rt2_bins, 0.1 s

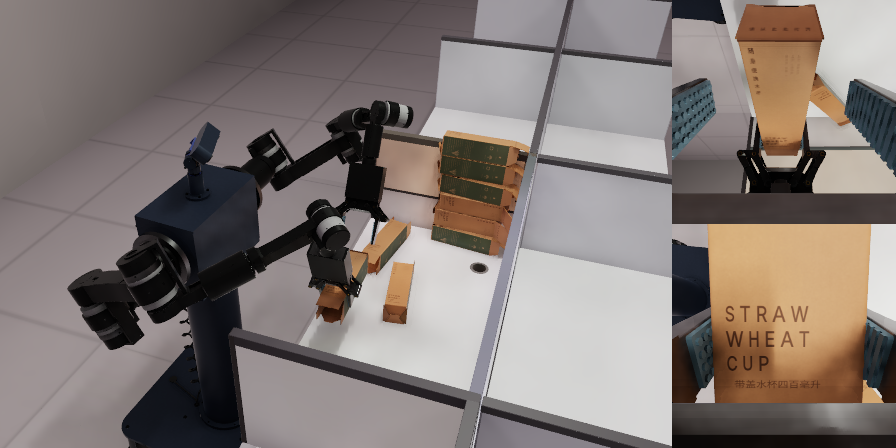R 481 -46 206, -1 30 -95, 100 9 2, 61. L 468 103 287, 5 -51 -86, 100 8 1, 83. Base. Head 23 42. Camera 993 -1204 1304, -34 75 -56, 91 41 0

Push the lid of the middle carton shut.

0 126 133 129 124 127 127 73 128 126 128 139 128 128 0 128 128 128 128 128
